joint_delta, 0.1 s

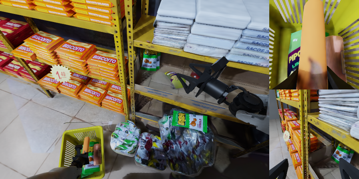R joints -69 -77 93 130 -72 13 -13, 522 -135 882, 74 67 -3, 67 -74 0, 75. L joints 17 46 -86 -57 95 -17 -12, 365 420 173, 58 6 -81, 17 -98 5, 37. Torso joints -533. Base. Camera 164 59 1242, 60 0 -80, 0 -100 0

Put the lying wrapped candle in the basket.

R500500500500500500500501 L495458502572507499526489 B500500500
